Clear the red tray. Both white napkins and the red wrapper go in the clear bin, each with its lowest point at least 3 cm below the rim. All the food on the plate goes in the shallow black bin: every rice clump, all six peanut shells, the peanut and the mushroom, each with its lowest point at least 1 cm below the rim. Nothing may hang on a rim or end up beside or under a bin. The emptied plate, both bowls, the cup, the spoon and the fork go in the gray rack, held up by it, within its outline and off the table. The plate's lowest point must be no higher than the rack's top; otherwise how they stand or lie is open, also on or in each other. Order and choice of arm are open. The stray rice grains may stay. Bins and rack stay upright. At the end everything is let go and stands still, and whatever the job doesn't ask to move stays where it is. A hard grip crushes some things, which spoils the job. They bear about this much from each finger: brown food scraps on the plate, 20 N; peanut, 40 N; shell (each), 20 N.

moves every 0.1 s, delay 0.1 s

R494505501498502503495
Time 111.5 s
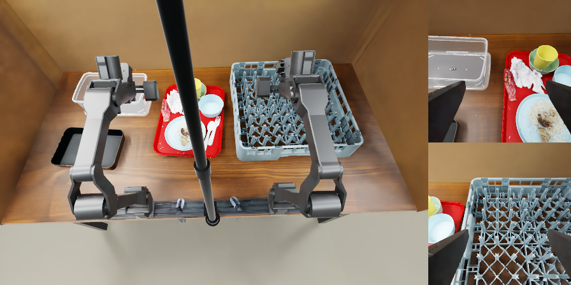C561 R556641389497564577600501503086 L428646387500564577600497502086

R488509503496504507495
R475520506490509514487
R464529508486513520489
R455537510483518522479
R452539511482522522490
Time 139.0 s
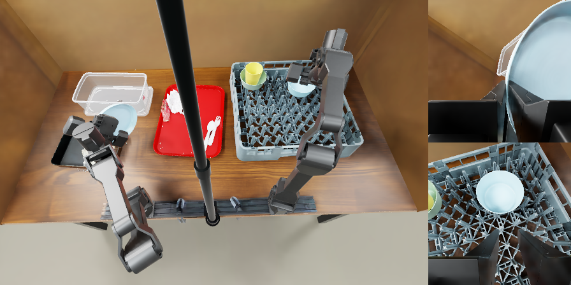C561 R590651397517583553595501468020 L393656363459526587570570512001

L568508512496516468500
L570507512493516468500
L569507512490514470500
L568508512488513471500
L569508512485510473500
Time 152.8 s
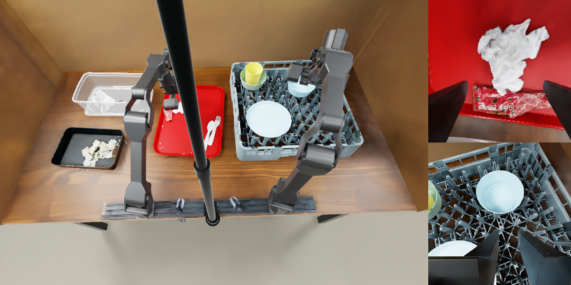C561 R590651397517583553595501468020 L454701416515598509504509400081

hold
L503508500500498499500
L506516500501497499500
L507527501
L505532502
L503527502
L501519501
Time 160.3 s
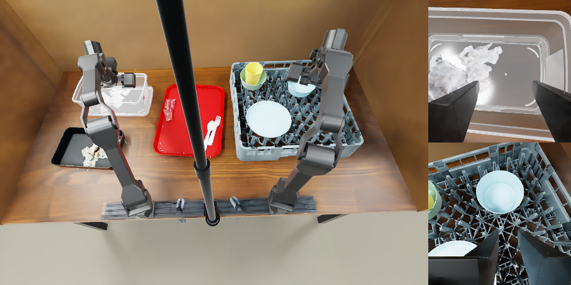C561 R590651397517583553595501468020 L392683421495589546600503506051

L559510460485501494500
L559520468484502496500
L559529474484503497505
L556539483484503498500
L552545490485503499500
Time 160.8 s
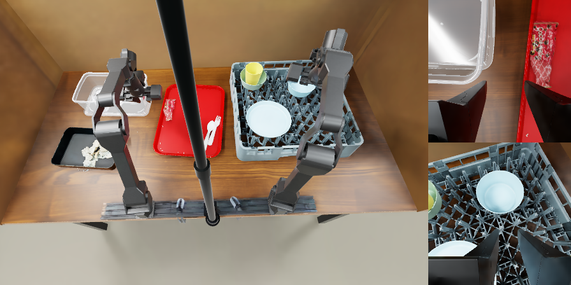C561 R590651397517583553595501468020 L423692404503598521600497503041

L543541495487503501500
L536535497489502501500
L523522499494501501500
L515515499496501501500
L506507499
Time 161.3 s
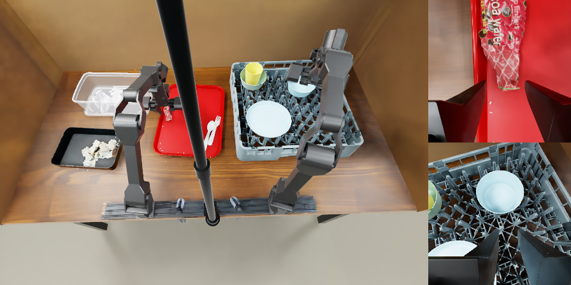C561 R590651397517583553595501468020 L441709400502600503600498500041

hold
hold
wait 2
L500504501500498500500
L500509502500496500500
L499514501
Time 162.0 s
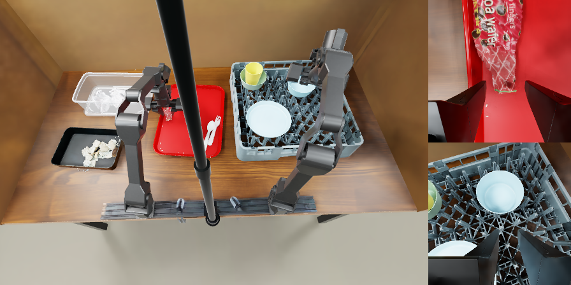C561 R590651397517583553595501468020 L442711400502600502600498501041

L500516501
L500514500
L500512500
L500507500
L500503499
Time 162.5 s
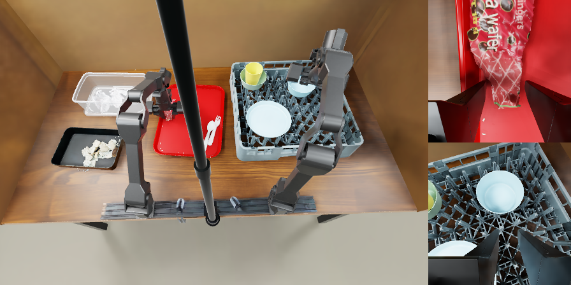C561 R590651397517583553595501468020 L441716401502600502600498503041

L500503499
L500502499
L500502500
L500503499
L500503500
L500503499
hold
L500503499
L500501499500500500476
L500499499500500500476
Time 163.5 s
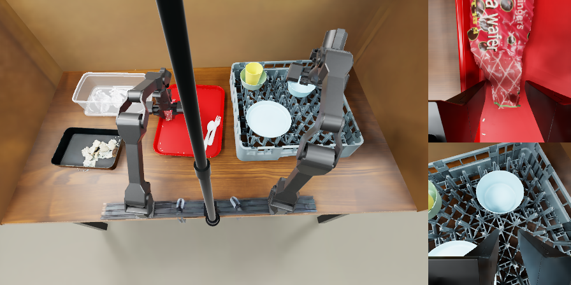C561 R590651397517583553595501468020 L441716401501600503600499503035

L501499500500500500488
L501500500500501500493
L500501500500500500493
L500501500499500499493
L500494500
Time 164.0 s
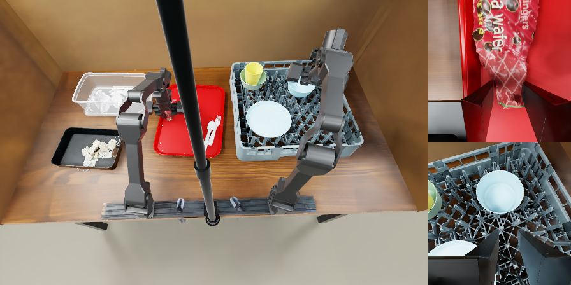C561 R590651397517583553595501468020 L441716401501600503600499503025

L500488500
L500479500
L500473500
L500475500
L500482500
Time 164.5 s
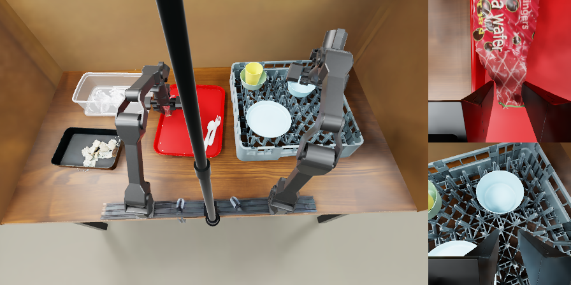C561 R590651397517583553595501468020 L441708401502600502600498503025

L500491500
L500497500
hold
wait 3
L497494501502500501490
L494486502504500501490
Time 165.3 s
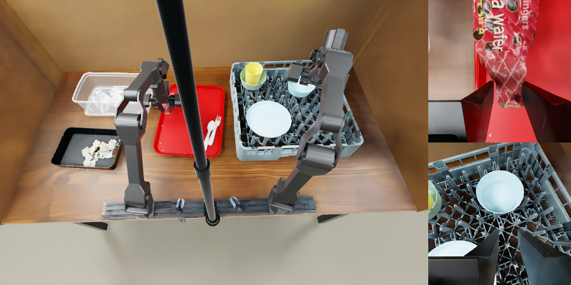C561 R590651397517583553595501468020 L441704401502600502600498503024

L484468505508499502504
L475455508511497504500
L460457514513495506500
L449466518514493506500
L439482522514491507500
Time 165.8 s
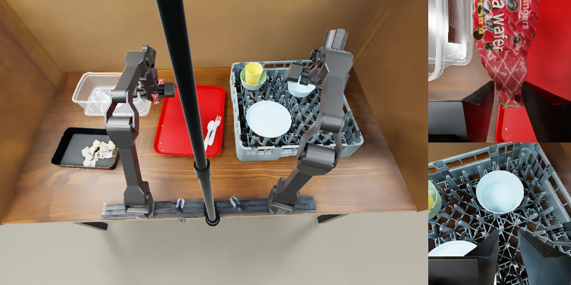C561 R590651397517583553595501468020 L429688406495598519600503508024

L436493524513489508500
L436499525512490509500
L435500524511490509500
L435498525511491510500
L435498524511491511500
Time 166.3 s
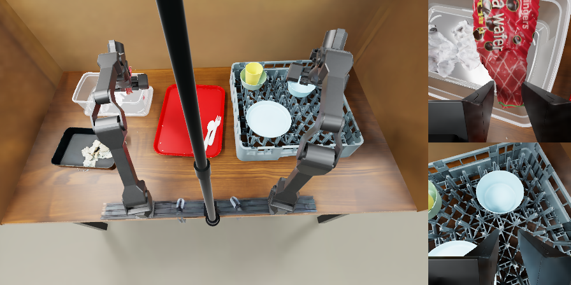C561 R590651397517583553595501468020 L396685419477590537596513526024

L447510520508493509500
L459521517506495507500
L478533510503497504500
L492539504
L499531500
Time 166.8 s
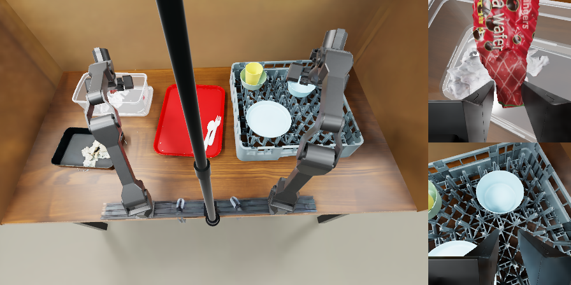C561 R590651397517583553595501468020 L375694427463582544591521537024

L499520500
L499508500500500500537
L499502500500500500537
L500500500500500500524
hold
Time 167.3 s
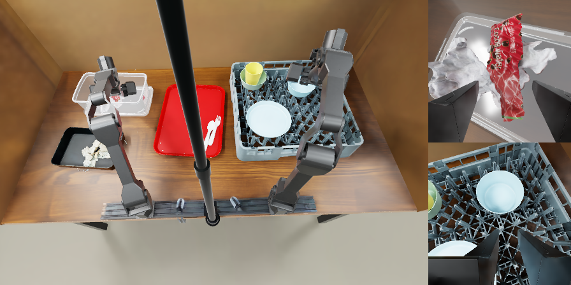C561 R590651397517583553595501468020 L375701426463582544591522537059

hold
hold
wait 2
R493502497500500502500 L500491500
R486506496499499503500 L500482499
R469514490496499506505 L500460494500500499500
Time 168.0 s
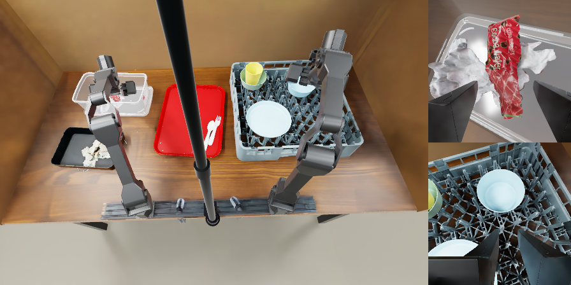C561 R589651397516583553595502468020 L375699426463582544591522537060

R456520486495499509505 L500444489500500498500
R446524482493498510509 L501445468501501494500
R442525482492498510505 L501456449502502491500
R440526481491497509509 L500467437502502490500
R440526481491497508505 L501469436503502490500
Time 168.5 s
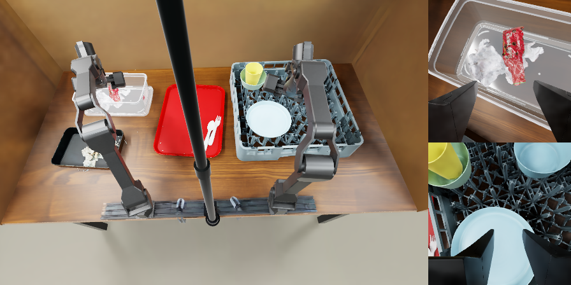C561 R564662389502590543595512470031 L376676412471584545593512536060

R441526480490496507506 L501474444502501491500
R441526481490496506500 L501479452502500491500
R442529481489496504500 L501486468501500495500
R442531481489496503500 L500491479501500497500
R444532482489496502500 L501496491
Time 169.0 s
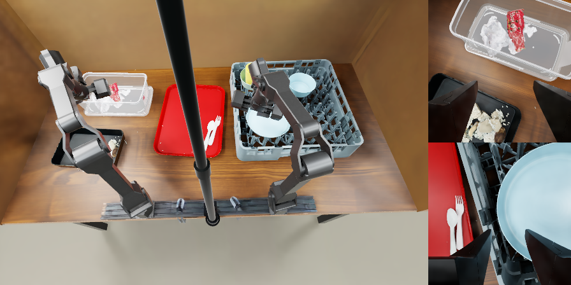C561 R534676379491596527595516474036 L376664389483586549593498536060

R445533482489497501500 L501499497
R446535483490498499500
R446537483490499498500
R448537484491500497500
R449536484491500496500
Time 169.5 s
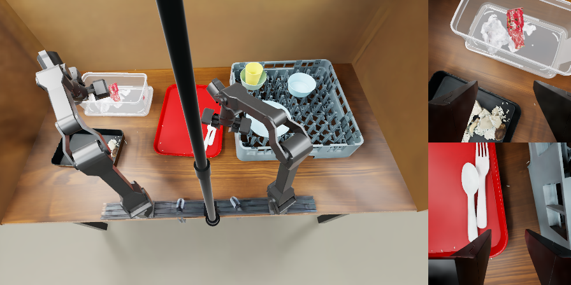C561 R507694369492599509596510476036 L376664388483586549593498535060

R457530487493501496500
R464525489494501497500
R477516494497501498500
R485510496498501498500
R494504499
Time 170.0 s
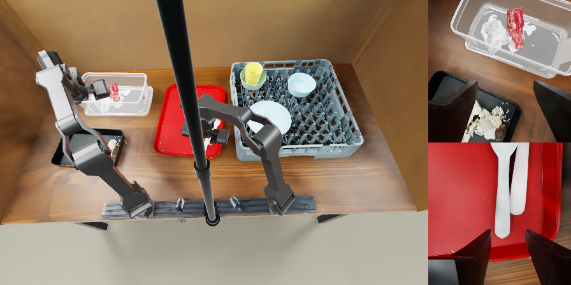C561 R490707363498600499596502474036 L376664388483586549593498535060

R498501500
hold
hold
R499506500
R499512500500499500500
R500516499
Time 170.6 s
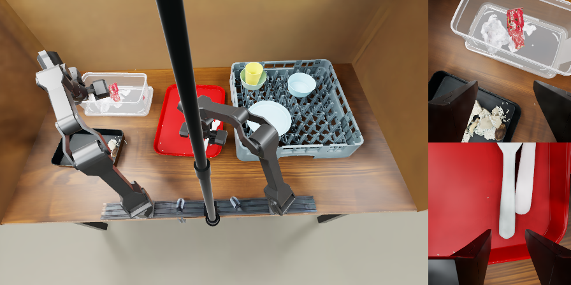C561 R489709363499600498596501473036 L376664388483586549593498535060

R500516500
R500515500
R500513500
R500506500
R500502500
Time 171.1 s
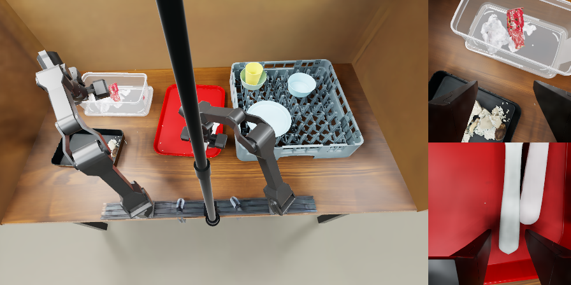C561 R489715363499600498596501474036 L376664388483586549593498535060

hold
hold
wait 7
R500501500500500500463
R500500500500500500463
R500500499500500500477
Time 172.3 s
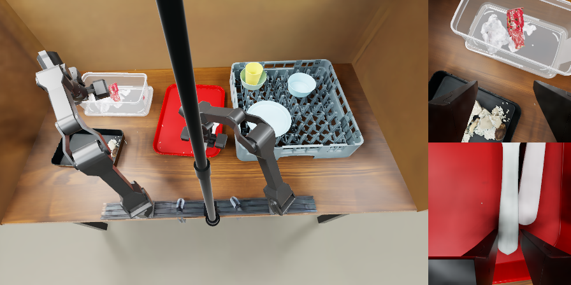C561 R489715363499600498596501474019 L376664388483586549593498535060

R500501500500500500484
R501501499499500500484
R500500499500500500484
R500494500
R501489499
R500479499
R499470501
R499473501
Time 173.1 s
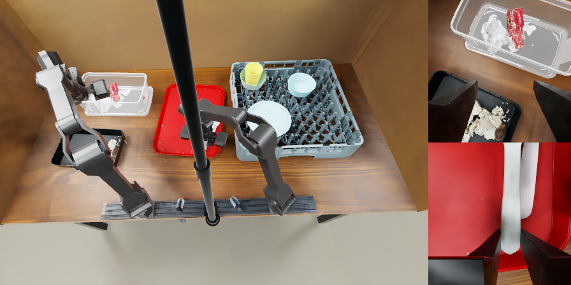C561 R489710363499600498596500474016 L376664388483586549593498535060

R499480500
R499490500
R499495501
hold
hold
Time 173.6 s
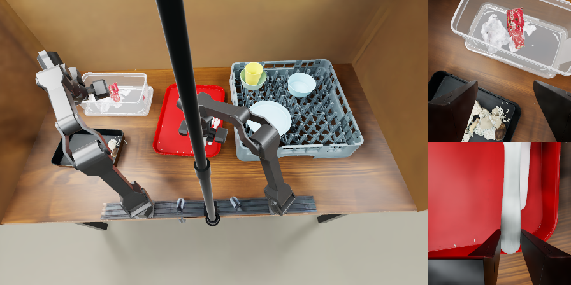C561 R489704363499600498596501474016 L376664388483586549593498535060

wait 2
R503492500
R508486500
R518470500500499500490
R525458500500498500490
R537454501
R546457502500501500490
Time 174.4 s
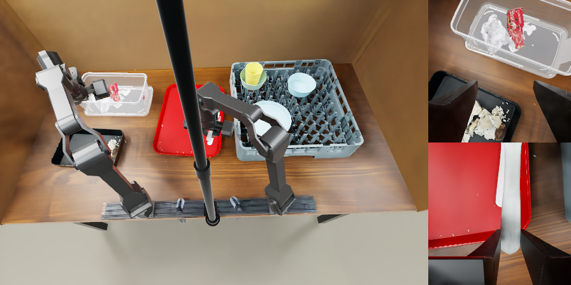C561 R497691364499600498597501475016 L376664388483586549593498535060

R556471503500505500490
R562484503500508500490
R565495504501511500490
R566499504501512500490
R564501503500513499490
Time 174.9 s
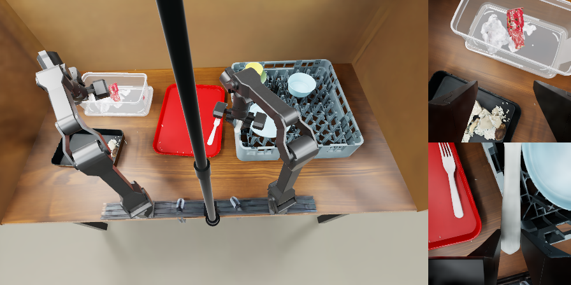C561 R526680365498600499593501463016 L376664388483586549593498535060

R562501504500514500490
R549504503500512500490
R538508502500510500490
R521517501500505500490
R511524501
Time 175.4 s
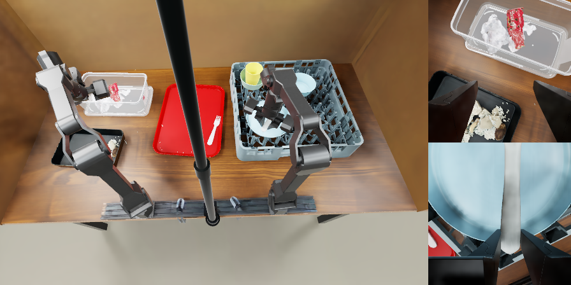C561 R551683366498600499584501445016 L376664388483586549593498535060

R502521501
R501516501
R500508500500501500514
R500503500500501500513
R500500500500500500512
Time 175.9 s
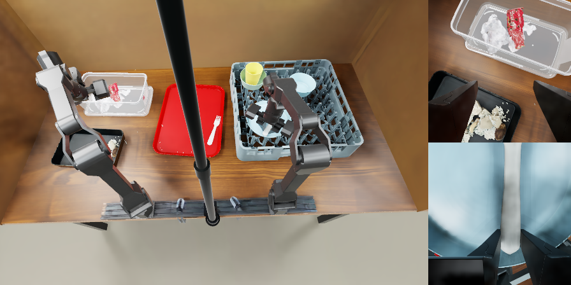C561 R553690366498600499583501444024 L376664388483586549593498535060

hold
hold
hold
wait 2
R500490500
R500481499
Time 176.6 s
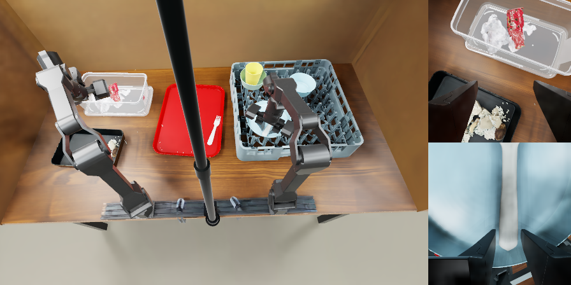C561 R553690366498600499583501444027 L376664388483586549593498535060

R481474504502495498500
R462473508503490496500
R443484513505486495506
R435497515505485494506
R432515516506487494500
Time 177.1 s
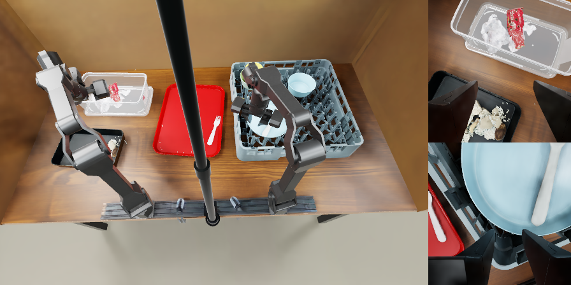C561 R536680370503600503590498457031 L376664388483586549593498535060

R435525516508490494500
R442538514508494495500
R447545514508496496500
R459545511507498497500
R466540509506499498500
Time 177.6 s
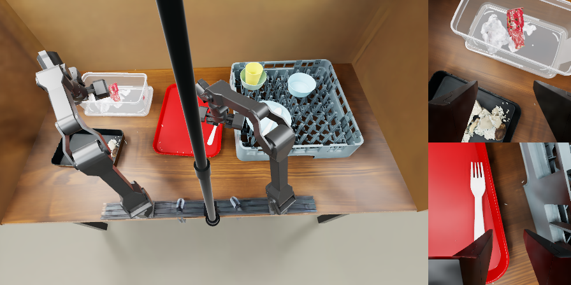C561 R506696378511598517595494470033 L376664388483586549593498535060

R478527506504500499500
R486517504503500499500
R494507503
R498502501
hold
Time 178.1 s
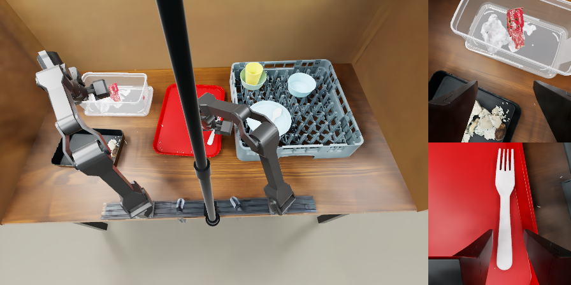C561 R498707380513597522595494470033 L376664388483586549593498535060

hold
R499505500501500502500
R499510500501500504500
R499514500501499503500
R499515501
R500514502
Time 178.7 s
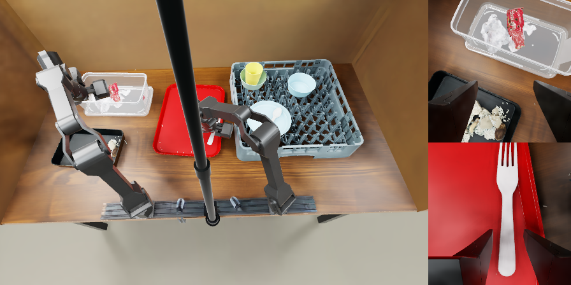C561 R498711380510597524595498470033 L376664388483586549593498535060

R501512502
R501507500500500500467
R500503500500500500467
R501502499499500500482
R501502499499500500487
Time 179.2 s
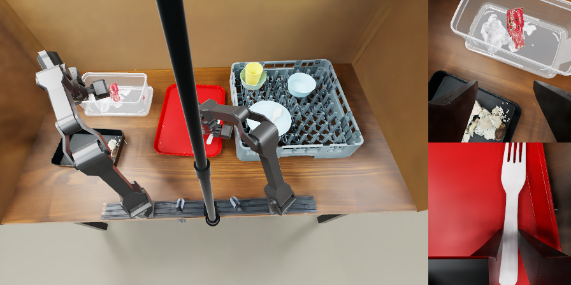C561 R497714381508596525596500471013 L376664388483586549593498535060

R502502499499500499487
R502502499499500499487
R501502499
R501502499
R501501499
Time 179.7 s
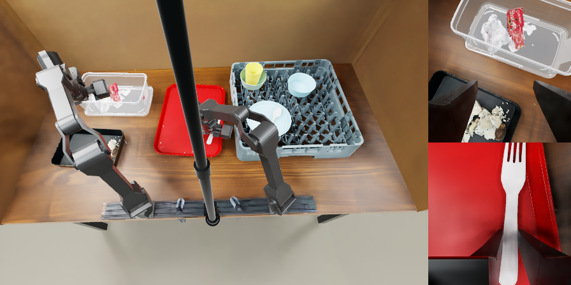C561 R497714381508597524596499471013 L376664388483586549593498535060

hold
R501494499
R501487498
R501476499
R499466500
R499472500
R499481499
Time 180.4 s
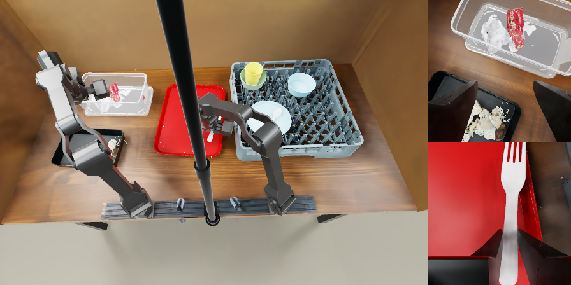C561 R498705380510597523596497471013 L376664388483586549593498535060

R499491500
R499495501
R499498501
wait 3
R503492501
R506485500
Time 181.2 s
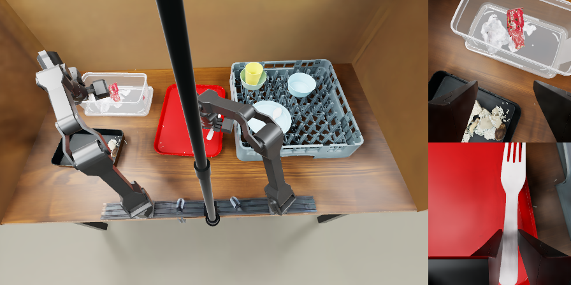C561 R498702380510597523596497471013 L376664388483586549593498535060

R516467500
R523454499
R537452501501502501490
R548459500501505500490
R559476501501509500490
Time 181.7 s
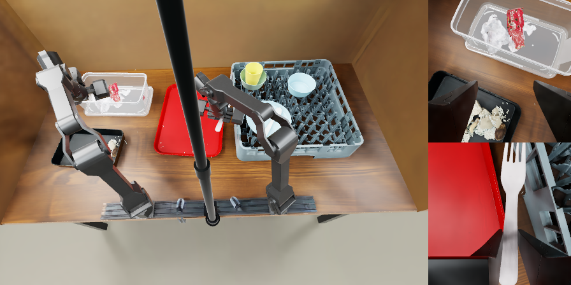C561 R510684380510597523595498468013 L376664388483586549593498535060

R565489500500511500490
R566499501500512500490
R564500501500513500490
R552505500500511500490
R540508500500509500490
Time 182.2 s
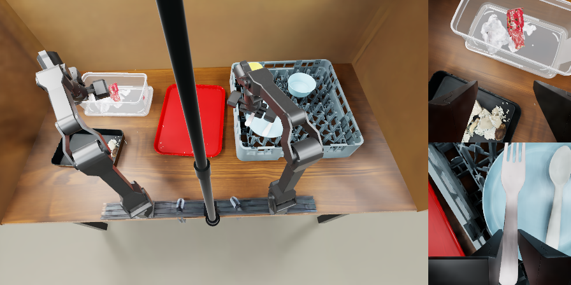C561 R542679380514597521586498450013 L376664388483586549593498535060

R522517500500505500490
R511523501
R503522500
R501516500
R500508500500500500516
